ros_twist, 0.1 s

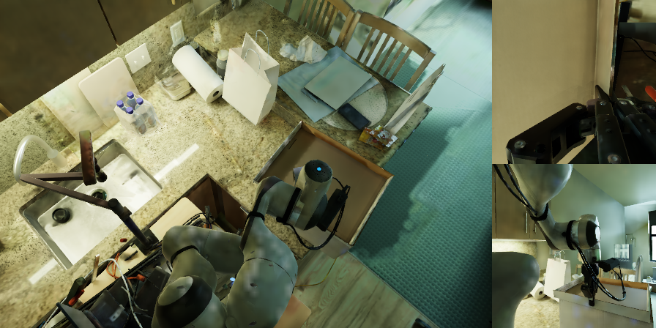R 319 -117 421, 3 -2 -100, -100 -7 -2, 3. Camera -88 -205 1489, 35 30 -89, 66 -75 1

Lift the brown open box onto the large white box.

twist: {linear: {x: -0.001, y: -0.003, z: 0.003}, angular: {x: 0.00, y: 0.00, z: 0.00}}
gripper: {position: 0.000}
